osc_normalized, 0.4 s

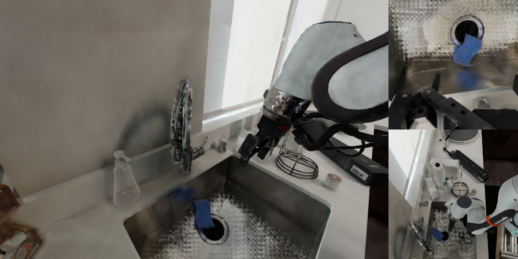R 487 128 161, 20 9 -98, -4 100 9, 88. Camera 271 487 434, 75 -52 -42, -55 -83 5

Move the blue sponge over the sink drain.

[0.108, 0.147, -0.247, -0.036, -0.029, -0.153, -1.00]
